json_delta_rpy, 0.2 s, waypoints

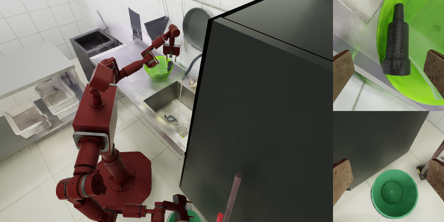R 571 -396 79, 69 1 -72, 4 -100 2, 74. L 511 727 448, -1 -1 -100, -98 20 1, 68. Base. Camera 403 -632 1360, 3 64 -77, 100 -5 0

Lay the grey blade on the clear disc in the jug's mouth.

{"right": {"position": {"x": -0.4, "y": -0.7, "z": -0.2}, "rotation": {"roll": 0.0, "pitch": 0.0, "yaw": -0.1}}, "left": {"position": {"x": 9.6, "y": -23.5, "z": 11.6}, "rotation": {"roll": 0.4, "pitch": -0.8, "yaw": -4.6}, "grip": 0.99}, "base": {"forward": -0.8, "left": -0.1, "turn_left": 0.0}}
